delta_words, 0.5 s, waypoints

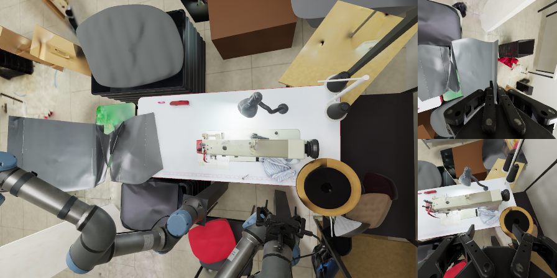R 25 761 -223, 7 88 47, 99 0 -16, 87. L -1128 638 -127, -46 89 0, -89 -46 0, 5. Camera 1175, -29 96 1, 96 29 0

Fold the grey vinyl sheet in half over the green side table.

R open 1 L left 18 up 1 away 3 tipleft 2 close 4
